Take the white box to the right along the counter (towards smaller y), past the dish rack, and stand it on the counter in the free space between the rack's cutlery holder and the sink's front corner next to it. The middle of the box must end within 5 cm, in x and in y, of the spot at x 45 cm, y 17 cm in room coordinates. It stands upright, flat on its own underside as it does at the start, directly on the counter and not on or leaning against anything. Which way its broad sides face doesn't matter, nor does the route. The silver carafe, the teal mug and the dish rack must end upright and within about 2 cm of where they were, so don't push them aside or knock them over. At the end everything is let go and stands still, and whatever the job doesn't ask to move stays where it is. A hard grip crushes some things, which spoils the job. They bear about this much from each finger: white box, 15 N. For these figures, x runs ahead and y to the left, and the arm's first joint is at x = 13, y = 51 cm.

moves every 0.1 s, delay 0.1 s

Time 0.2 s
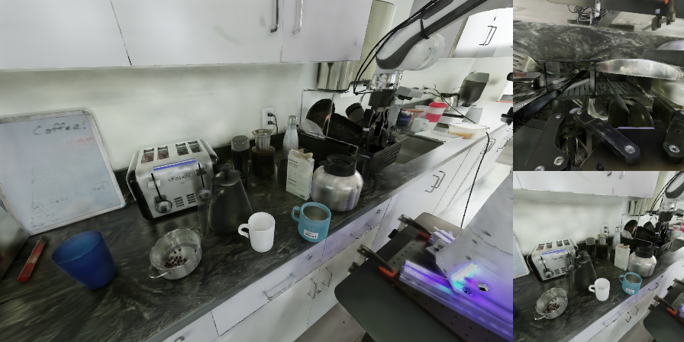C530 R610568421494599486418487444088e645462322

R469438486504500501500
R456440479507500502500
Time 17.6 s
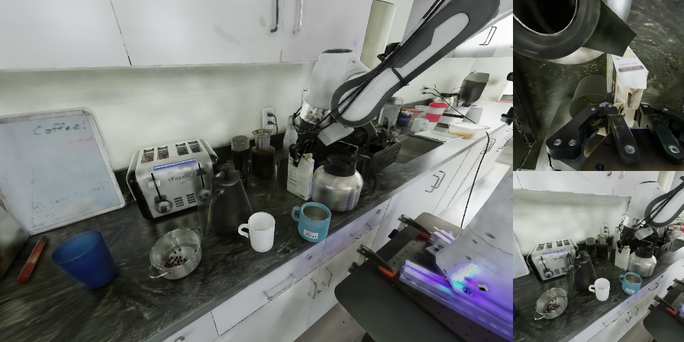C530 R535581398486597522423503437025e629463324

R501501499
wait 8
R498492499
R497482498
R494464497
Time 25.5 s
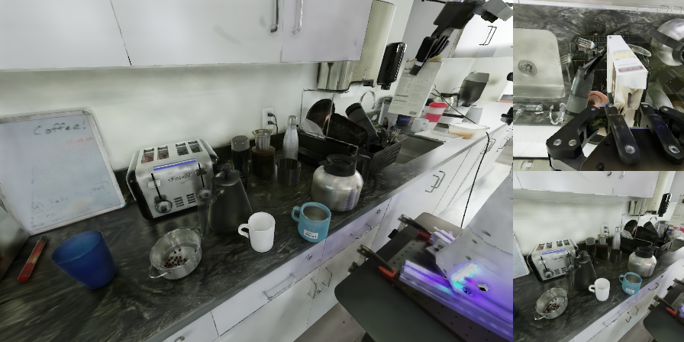C530 R633512423483596523417499445025e664472291

R541499516500502494500
R542501518500503494500
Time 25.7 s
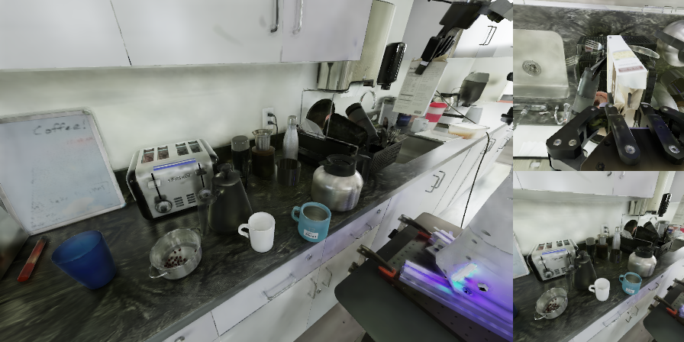C530 R639512425483596524416499445025e665472292

R544503519500503494500
R549504521500503494500
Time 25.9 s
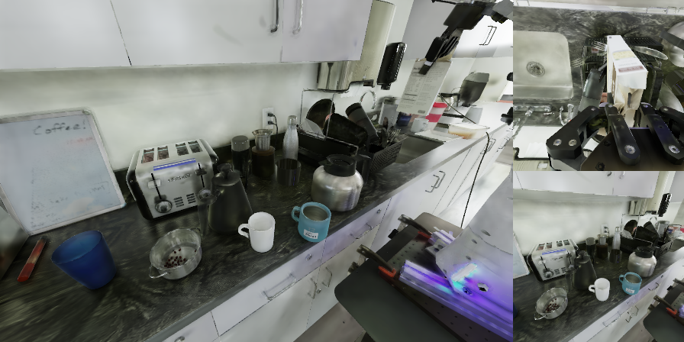C530 R643512426483596524416499445025e665471293

R541503517500502495500
R540508518501503495500
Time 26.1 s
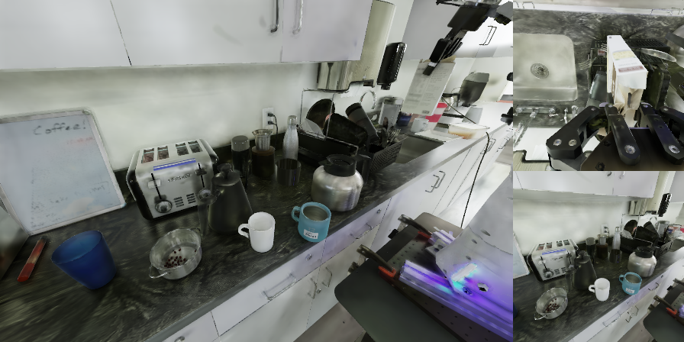C530 R650513429483596523416499446025e664470295

R540513519501503495500
R544518520501503495500
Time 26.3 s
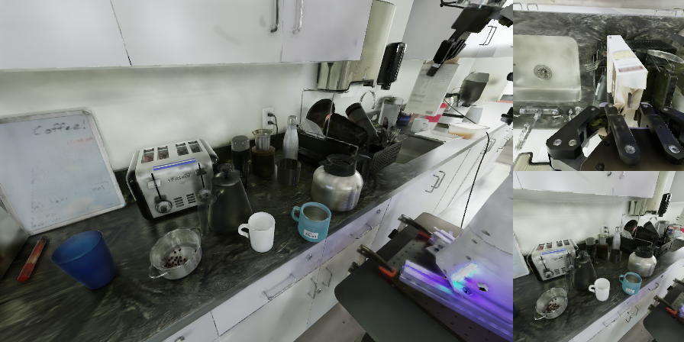C530 R655514431483596524415498447025e664470297

R537515516500502494500
R534522515500502494500
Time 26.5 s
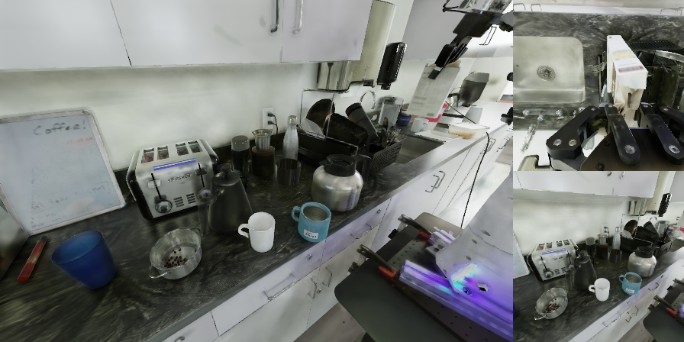C530 R658516433483596524415498447025e664469298

R530527514500502494500
R530535514501502494500
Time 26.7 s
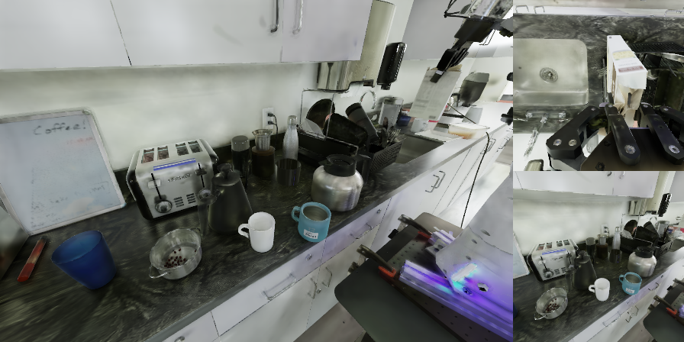C530 R663519435483596524415498448025e664469300

R525530510501501495500
R520536506500501495500
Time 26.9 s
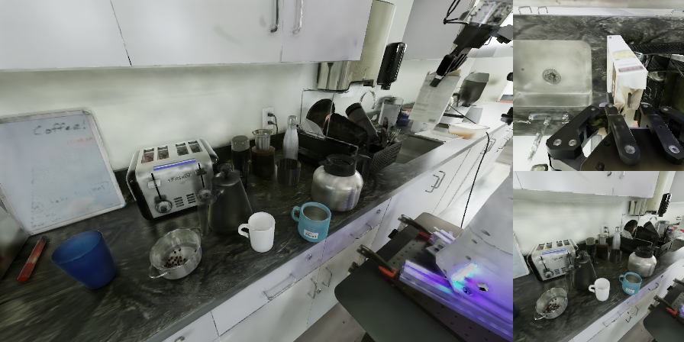C530 R667524438484596524414499448025e664468303

R515539504500500495500
R513545504501500496500
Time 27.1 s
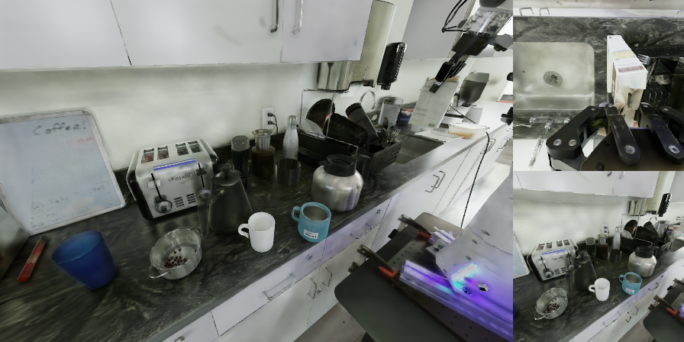C530 R669529439485596524414499448025e663467304

R511537502501500496500
R509539501501500496500
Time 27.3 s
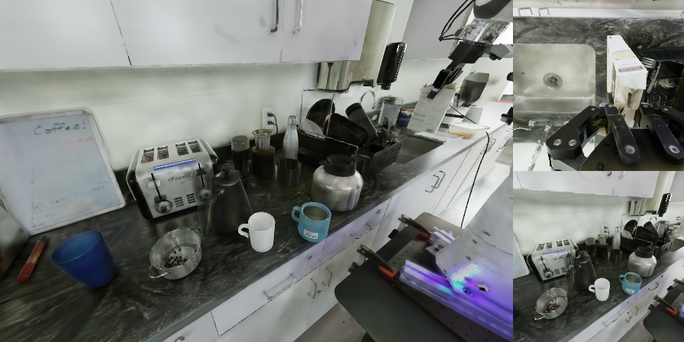C530 R670535440485596524414499448025e663467305

R506541500501500496500
R505546500501500496500
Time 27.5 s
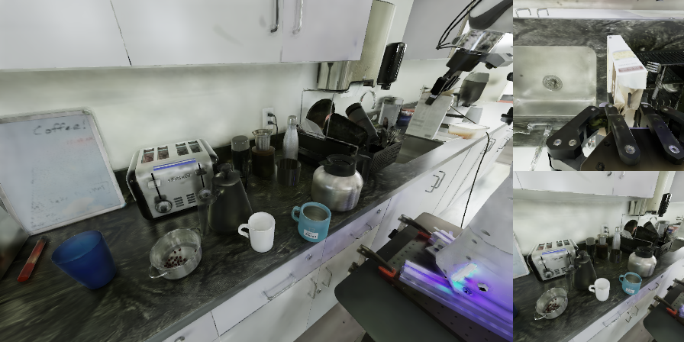C530 R671541440485596524414500448025e663467306

R505538499500500496500
R505539499500500496500
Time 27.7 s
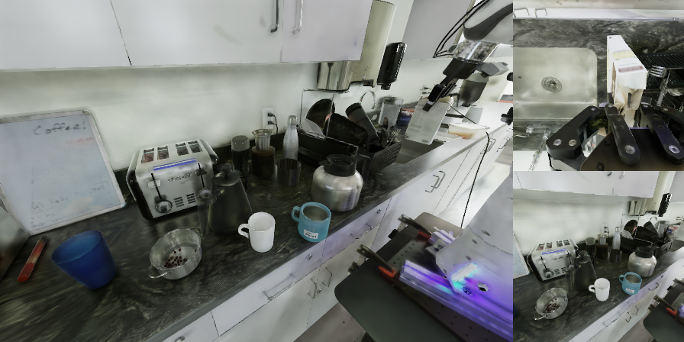C530 R671547440485596524414500449025e663467307

R504541501501500496500
R504546501501500497500
